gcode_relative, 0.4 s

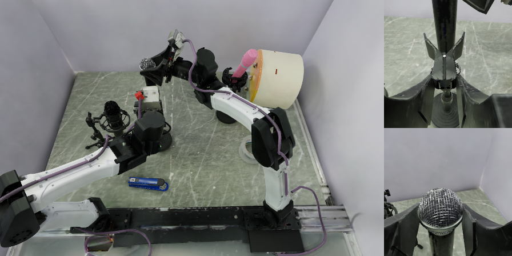R 426 133 343, 23 95 20, 97 -23 -1, 52. L 320 118 256, 98 9 -16, 9 -100 0, 28. Camera -124 6 855, 52 -3 -85, -2 -100 2

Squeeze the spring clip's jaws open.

T1 G91 G1 X-1.4 Y-0.5 Z0.3 A0.0 B0.0 C0.0 S11.3
T2 G91 G1 X-3.2 Y0.1 Z-1.8 A0.0 B0.0 C0.0 S0.0
